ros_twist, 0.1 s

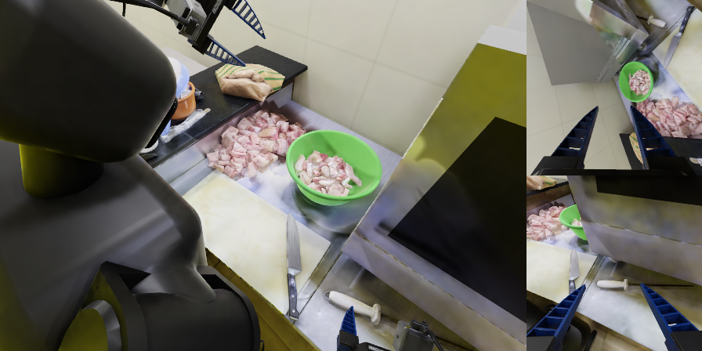R 245 -406 206, 75 33 -58, 41 -91 0, 102. L 375 64 552, 52 -58 -63, -54 35 -77, 59. Camera 31 -287 762, 47 42 -78, 68 -73 1

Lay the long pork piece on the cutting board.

right_twist: {linear: {x: 0.000, y: 0.000, z: 0.000}, angular: {x: 0.00, y: 0.00, z: 0.00}}
right_gripper: {position: 0.102}
left_twist: {linear: {x: 0.025, y: -0.041, z: -0.257}, angular: {x: 0.71, y: -0.01, z: 0.19}}
left_gripper: {position: 0.058}
